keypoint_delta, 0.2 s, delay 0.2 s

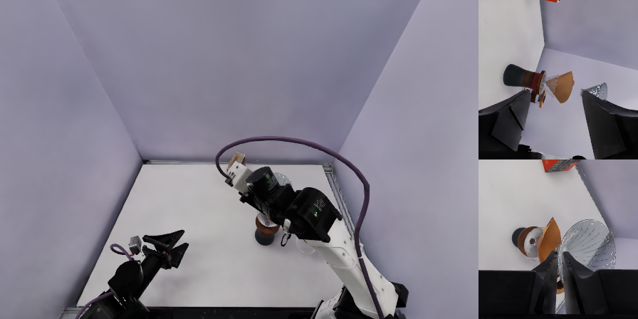R 68 492 327, -24 62 74, 58 -52 62, 4. L -196 661 259, 36 20 91, -5 -97 24, 66. Camera 876, 0 72 69, 100 0 0

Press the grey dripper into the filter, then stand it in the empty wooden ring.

R503511493497491506492496500 L500500500500504499500496501
